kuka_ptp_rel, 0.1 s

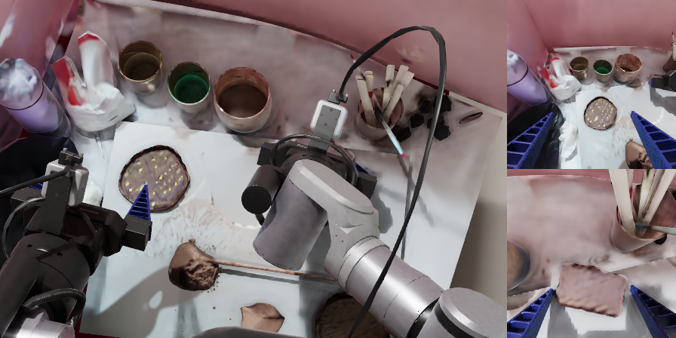R joints -49 -6 62 -47 -6 54 -10, 459 -53 15, 55 -9 -83, -17 -99 0, 103. L joints 27 10 -5 -133 13 45 95, 337 222 195, 80 -11 -58, -12 -99 2, 103. Camera 127 0 1230, 24 4 -97, 15 -99 0

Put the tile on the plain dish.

R: PTP_REL {A1 -0.08, A2 -0.04, A3 0.18, A4 0.00, A5 -0.12, A6 -0.01, A7 0.10}
R: GRIP(103.2)
